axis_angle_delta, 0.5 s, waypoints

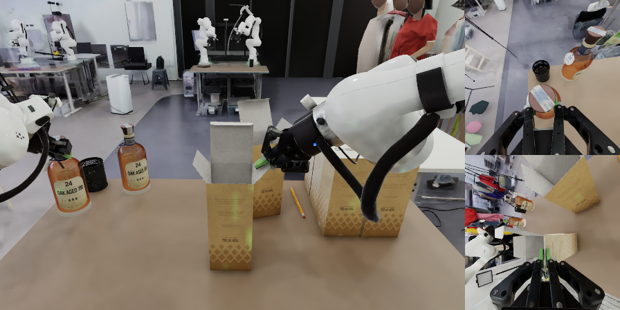R 436 -54 270, 33 67 -67, 2 -71 -70, 3. L 595 522 204, 70 -1 -71, 0 -100 0, 34. Camera -159 -14 580, 90 4 -43, 5 -100 0

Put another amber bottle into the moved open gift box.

right position: -0.1 -0.2 -0.3; rotation: 1.00 -0.03 -0.01 5.0; gripper: 0.0
left position: -4.3 -9.3 9.1; rotation: -0.14 -0.92 -0.36 0.5; gripper: 0.0
